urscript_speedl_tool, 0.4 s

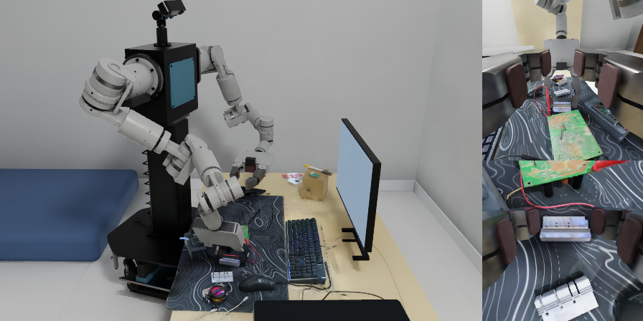R -38 937 1513, 17 79 60, 95 2 -30, 76. L -2 704 1658, -27 8 -96, -96 4 27, 46. Camera 962, 0 34 94, 100 0 0

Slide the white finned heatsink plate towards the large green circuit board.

speedl(in_tool([0.000, -0.008, 0.003, 0.05, -0.02, -0.06]), a=5) # right
rq_move(64) # right
speedl(in_tool([0.000, 0.000, 0.000, 0.00, 0.00, 0.00]), a=5) # left
rq_move(144) # left
